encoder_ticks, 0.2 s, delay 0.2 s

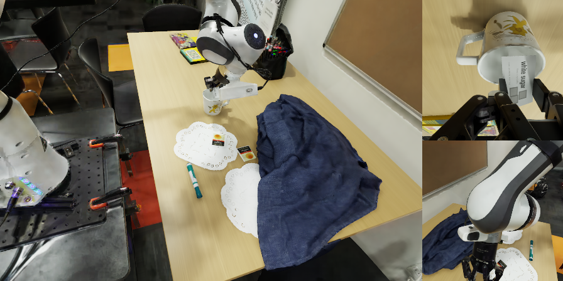R joints 8 35 6 -110 51 140 -121, 594 234 134, -1 56 -83, -100 -1 1, 36. Camera 274 -465 654, 29 62 -73, 94 -34 8
2137,2451,2113,793,2630,3645,673,36

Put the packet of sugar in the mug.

2118,2448,2133,802,2665,3626,649,20
